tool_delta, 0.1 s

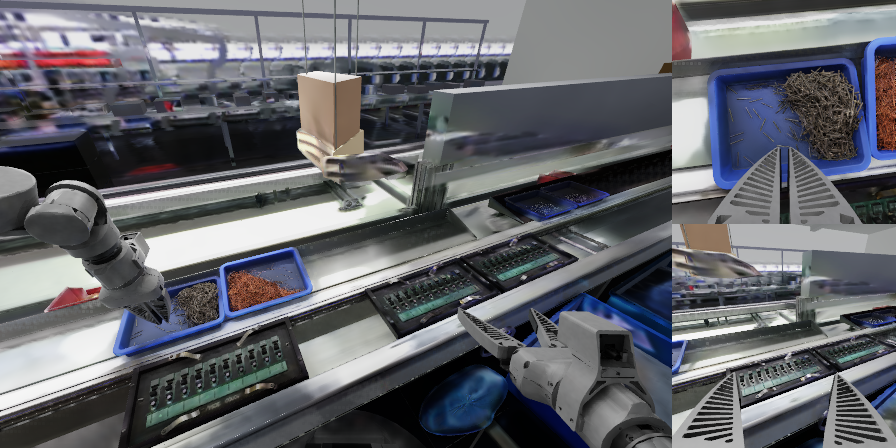R 291 409 327, 1 36 93, 100 1 -1, 119. L -417 530 423, -3 98 19, 96 -3 28, 9. Base. Camera 595, 0 54 84, 100 1 0

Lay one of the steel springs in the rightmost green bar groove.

R500500500 L503500501500496492501 B500500500
